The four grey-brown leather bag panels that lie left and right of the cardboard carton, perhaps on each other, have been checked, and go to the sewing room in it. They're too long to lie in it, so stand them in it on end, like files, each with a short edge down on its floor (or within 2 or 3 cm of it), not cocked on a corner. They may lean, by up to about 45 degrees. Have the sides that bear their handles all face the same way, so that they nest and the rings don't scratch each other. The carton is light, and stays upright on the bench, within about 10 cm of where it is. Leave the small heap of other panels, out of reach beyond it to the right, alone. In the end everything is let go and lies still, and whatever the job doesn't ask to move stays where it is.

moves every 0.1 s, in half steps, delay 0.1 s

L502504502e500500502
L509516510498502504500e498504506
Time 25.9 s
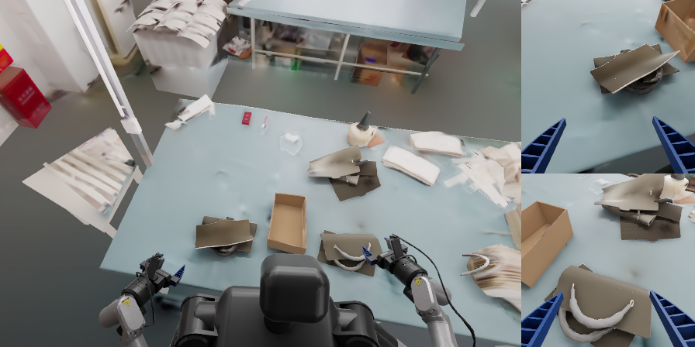C556 R622790353475558578595497532102e625736235 L413793337534557575591500459102e426770235

L517534519496506506500e497508512
L530546530495510510500e495512518
L538556538493512514500e495514522
L550560543495514518500e497516526
L561564547497518520500e498518528
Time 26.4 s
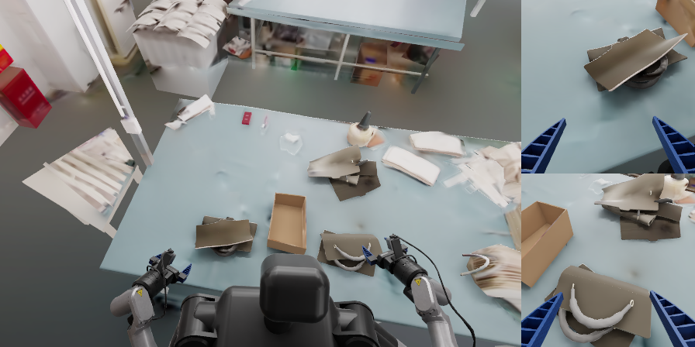C556 R622790353475558578595497532102e625736235 L419806344532565569587508452102e425772239

L571564550499522524500e498518532
L581558552502526528500e496518536
L591548551506530530500e498518536
L597540551510532530500e500518536
L605530546514534531500e500516536
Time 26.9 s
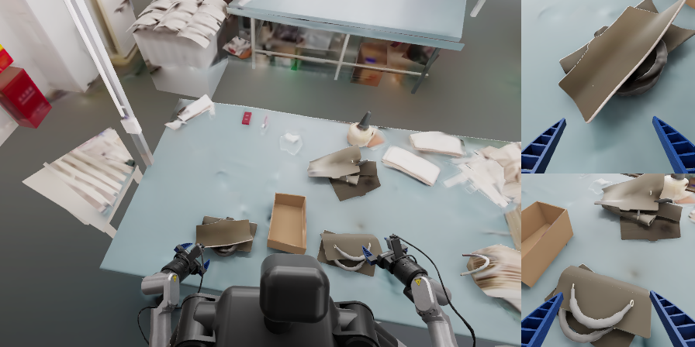C556 R622790353475558578595497532102e625736235 L438821356529571564570530435102e425776247

L608518542518534531500e500514534
L612506536521536527500e502512532
L610496530521534525500e502512530
L605488524523532523500e502510528
L601482519523530519500e501508524
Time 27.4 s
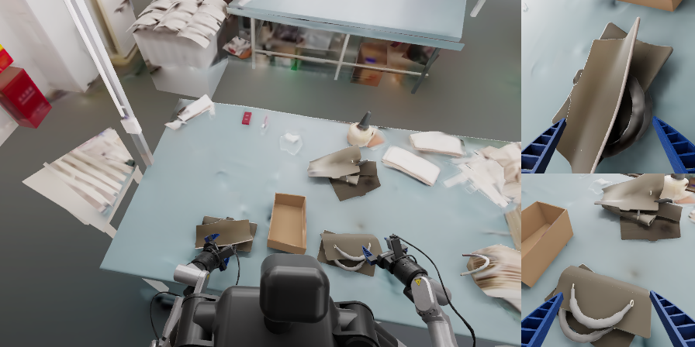C556 R622790353475558578595497532102e625736235 L464822365529567568539557428102e425779254

L591482509521528515500e501506520
L574482504519522513500e501504516
L554486501515516509500e501504512
L536490500508510504500e500502508
L516494501502506502500e500502506
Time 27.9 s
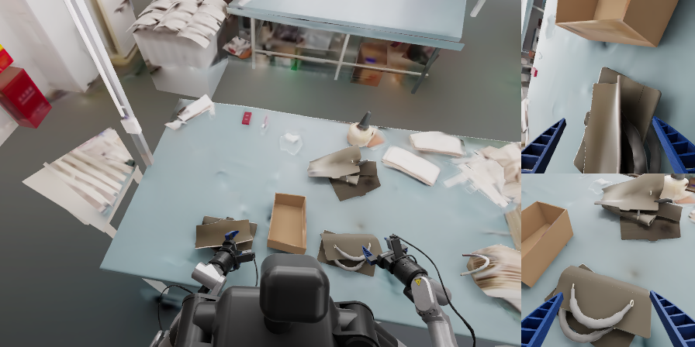C556 R622790353475558578595497532102e625736235 L480819366535561572520570431102e425781258

L504496502
hold
hold
hold
L504506508502500500460
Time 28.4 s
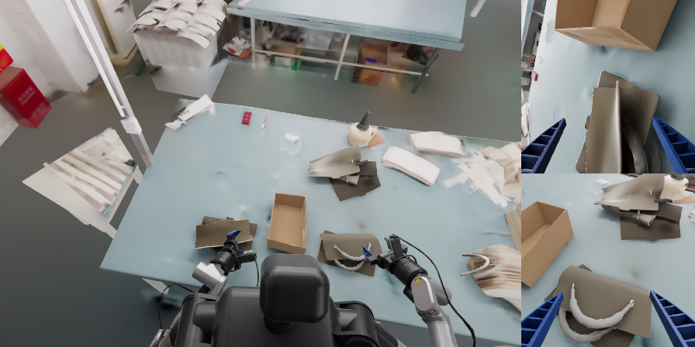C556 R622790353475558578595497532102e625736235 L480819366535561571519570431102e426781259

L507516512502500498460
L509522512500500498460
L509520512500500498470e522512505
L509514512500500498482e524512503
L507512512500498498493
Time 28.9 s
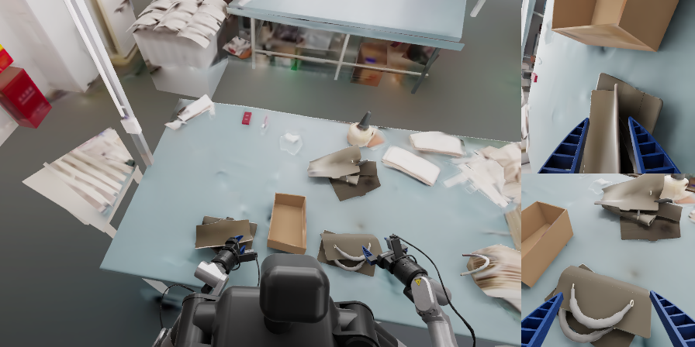C556 R622790353475558578595497532102e625736235 L482823369536560571520570431041e428783260

L505510512
L507510510
L507510510
L508508508
L506508508e518508503
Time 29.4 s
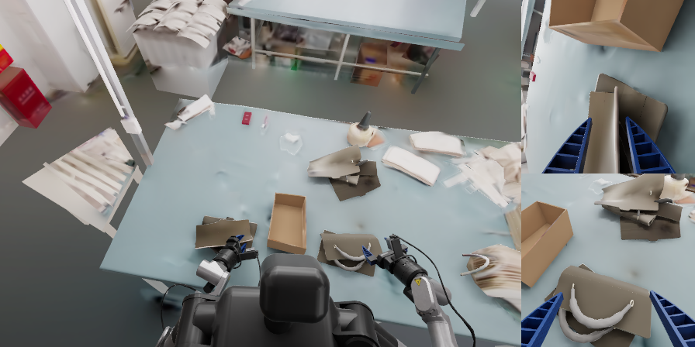C556 R622790353475558578595497532102e625736235 L482826372536560572521570431040e431784261

L506508506e520508501
L504506508
L504504508
L502504506
L502504504
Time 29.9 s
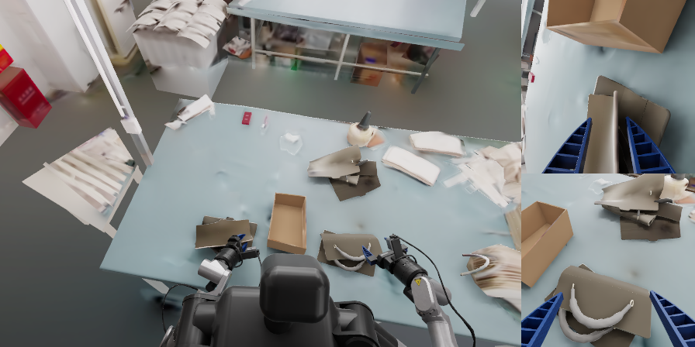C556 R622790353475558578595497532102e625736235 L483827373536560572521570431040e434785262

L504506506
L506504506
L506504506
L506504506
L504506506
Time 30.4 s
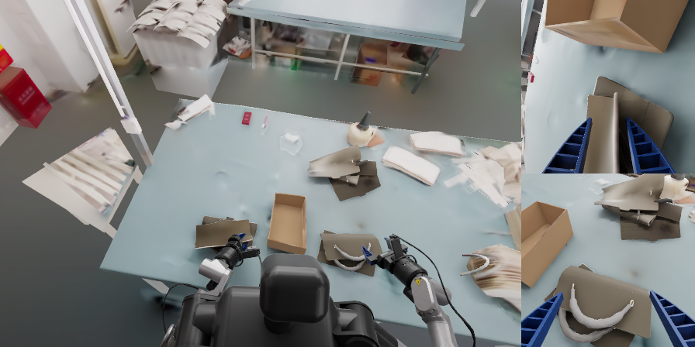C556 R622790353475558578595497532102e625736235 L484828375536560572521570431040e434786263

L506506504
L506504504
L506504504
L504502504500502498460
L504500500500502498460
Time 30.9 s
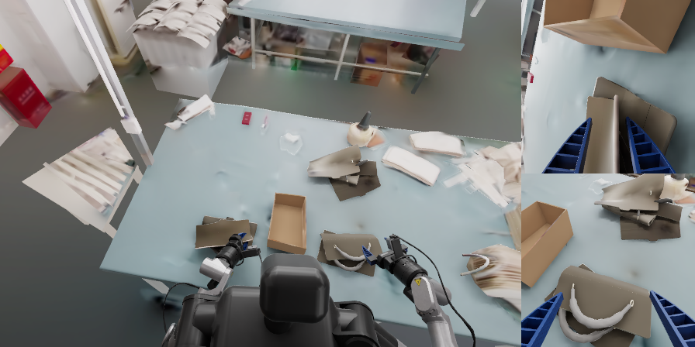C556 R622790353475558578595497532102e625736235 L485829376536560572521570431026e435786264

L500500500500500500474e506502500
L502500500500500500494e510502497
L500500500500500500495
L500502498500500500495
hold
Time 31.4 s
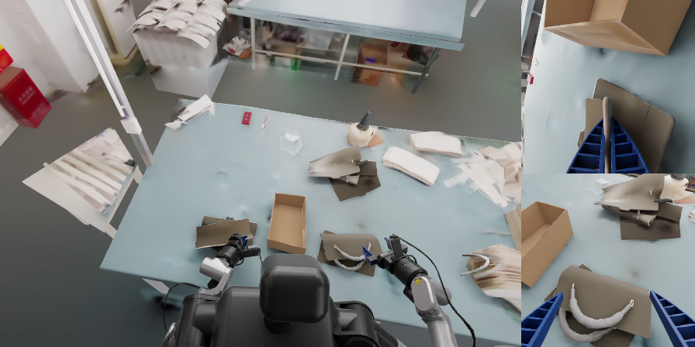C556 R622790353475558578595497532102e625736235 L485829376537559572521570431006e435786264

hold
hold
hold
L502480502502498494495
L502460502505498488495
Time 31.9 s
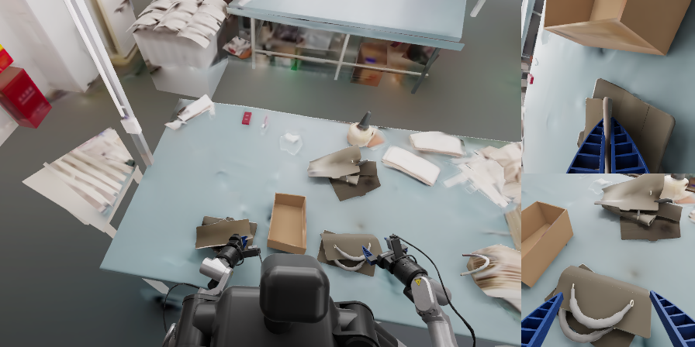C556 R622790353475558578595497532102e625736235 L485828375537559572522570431006e435786264

L508428506511498477495
L512410507512498471495
L521394509514498467495
L527388511514498465495
L533388512514500463495
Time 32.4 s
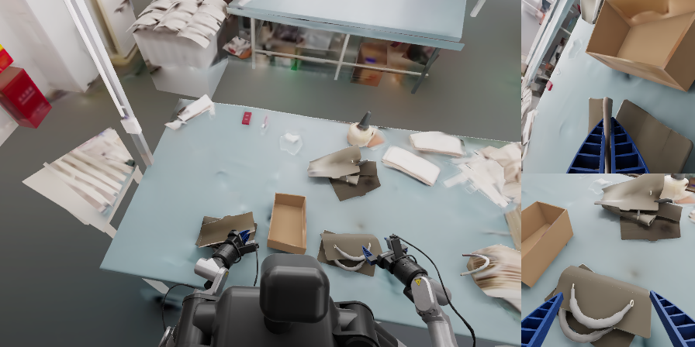C556 R622790353475558578595497532102e625736235 L490806377549540577541568439005e432785262

L535390514514500463495
L535392514512502463495
L537392516512502461495
L537398516514502461495
L539400514512504461495
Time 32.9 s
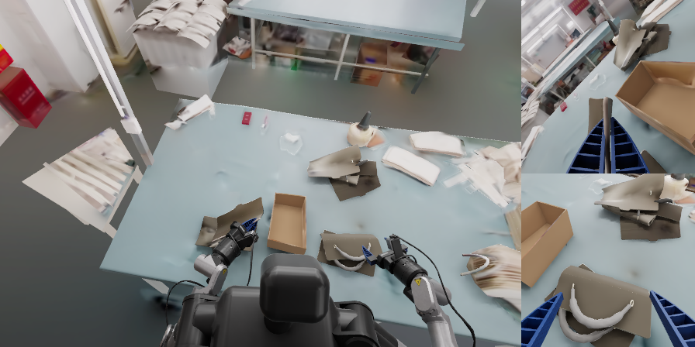C556 R622790353475558578595497532102e625736235 L499780380559514580562556445005e433786265

L539408512510506461495e502504530
L537410512512504461495e502504532
L537420510510506463495
L537424510510506463495
L533430510510506461495
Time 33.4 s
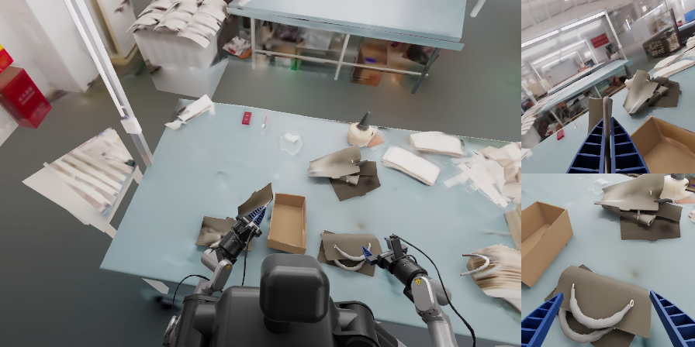C556 R622790353475558578595497532102e625736235 L507759383562486577576537446005e435786272

L533436510508506462495
L531446510506506464495
L528448508506506462495
L526458507504506462495
L526466507502506462495
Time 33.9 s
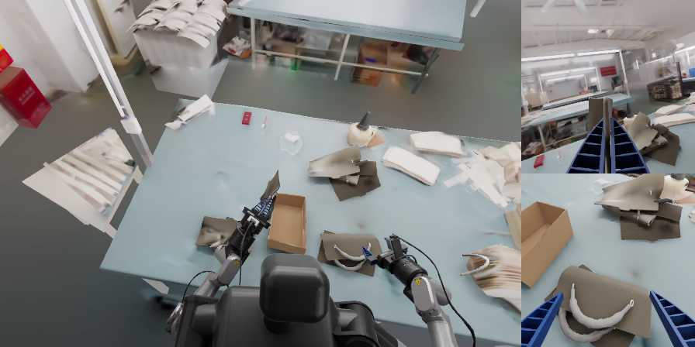C556 R622790353475558578595497532102e625736235 L513745386555461574582512444005e437786281

L522480505498506466495
L518490503496504470495
L512494503497504476495
L512498501497504480495
L508502502499502484495
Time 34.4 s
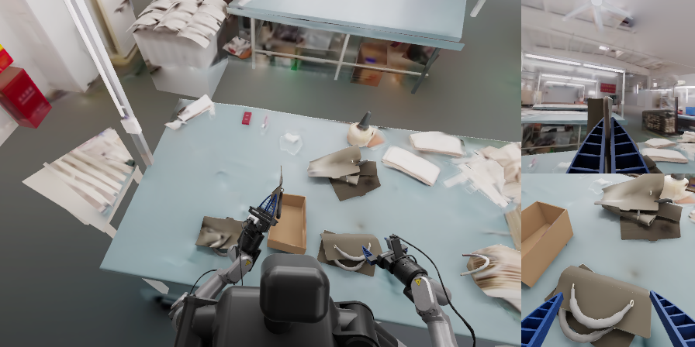C556 R622790353475558578595497532102e625736235 L516743387546451574581489442005e438786288

L508504502497502486495
L506502502497502488495
L504502500497502488495
L504502500497502490495
L506502500498500492495
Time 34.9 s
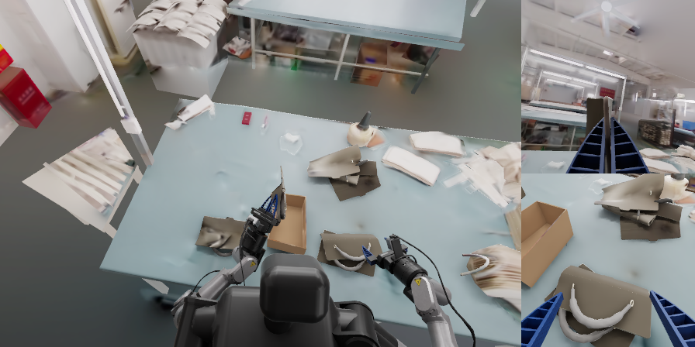C556 R622790353475558578595497532102e625736235 L517745388542448575578479441005e440786289

L504502500498500492495
L502502500498502492495
L502504500498502494495
L502504500500500494495
L502504500498500494495
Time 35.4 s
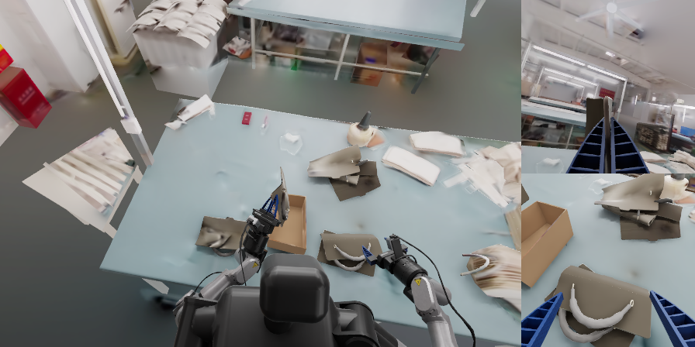C556 R622790353475558578595497532102e625736235 L517747388539448576577473442005e441786289

L504502500498502494495e497496512
L502502500498502494495e495496512
hold
L502498498
L502496500
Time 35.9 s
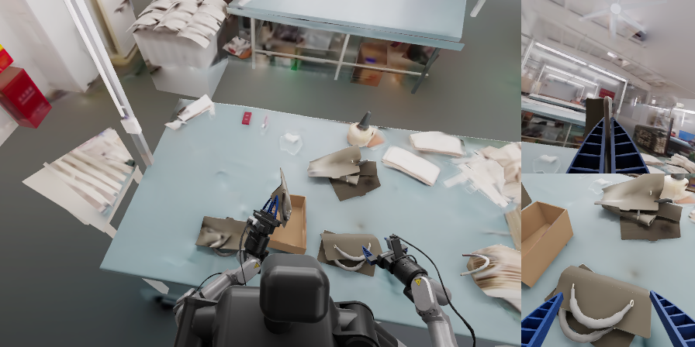C556 R622790353475558578595497532102e625736235 L518748388538448577576470442005e441786290

L502496500
L500496500
L500494498
L500496498
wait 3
L498508504e502500502
L495528514498496500495e506500506
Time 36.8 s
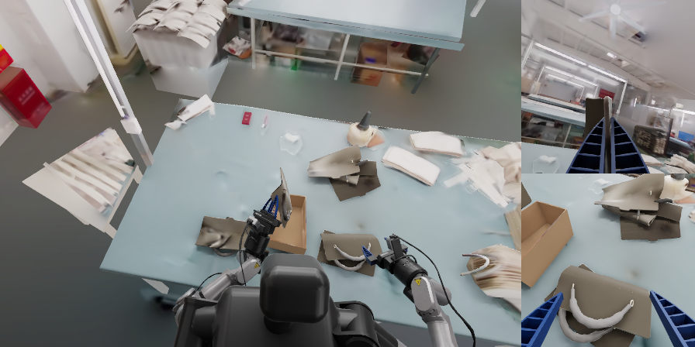C556 R622790353475558578595497532102e625736235 L518748388538447576575470442005e442786291

L487558527496490500495e510500507
L486580529494490500495e517502509
L483596527494490502495e519502509
L481600521498490504495e521500511
L483598511500492506495e523500513
